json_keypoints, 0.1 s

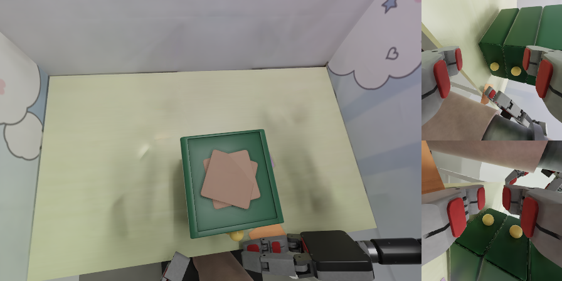R 128 -40 55, 3 93 -36, -20 36 91, 38. L 139 136 91, 75 -50 -44, 36 -24 90, 106. Camera 285 102 629, 26 -14 -95, -11 -99 12
{"right": {"points": [124.8, -151.8, 98.4, 133.9, -50.1, 28.9, 122.1, -29.4, 81.9]}, "left": {"points": [49.2, 195.6, 143.3, 162.0, 120.6, 147.6, 116.3, 151.1, 34.3]}}

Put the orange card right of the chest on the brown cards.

{"right": {"points": [84.1, -149.4, 94.1, 115.0, -47.0, 32.6, 109.3, -28.8, 87.2]}, "left": {"points": [46.8, 195.1, 142.4, 159.5, 120.0, 145.6, 112.9, 150.4, 32.9]}}
